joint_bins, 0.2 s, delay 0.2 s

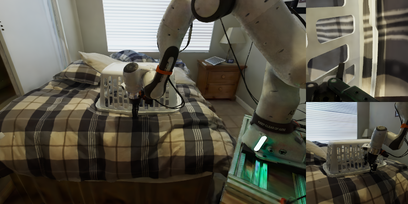R joints 15 43 -11 -110 -44 158 18, 640 16 67, 22 -37 -90, -46 77 -43, 83. Camera 94 671 566, 49 -74 -46, -83 -56 2

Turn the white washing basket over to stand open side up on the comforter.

126 129 128 130 129 128 125 255
